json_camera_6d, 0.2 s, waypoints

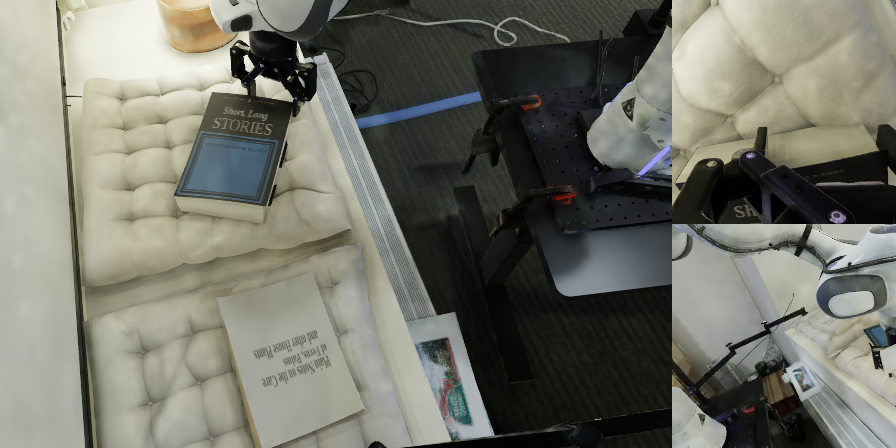R -108 -207 870, -7 62 78, 94 31 -16, 78. Camera 749, 0 -48 -88
{"arm": {"position": [-0.108, -0.207, 0.870], "rotation": [0.342, -0.723, 0.601, 0.937, 0.309, -0.162], "gripper": 0.078}}

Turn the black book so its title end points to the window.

{"arm": {"position": [-0.160, -0.185, 0.871], "rotation": [0.144, -0.779, 0.611, 0.989, 0.128, -0.071], "gripper": 0.078}}
